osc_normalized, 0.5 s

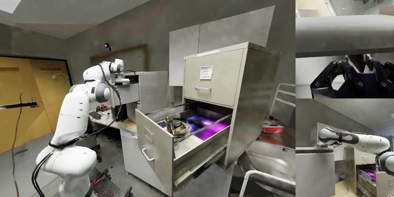R 589 326 462, 2 20 -98, -92 39 7, 45. Camera -86 -495 639, 81 54 -24, 54 -84 -5

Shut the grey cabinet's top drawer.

[0.010, -0.007, 0.430, 0.124, -0.228, 0.000, -0.09]
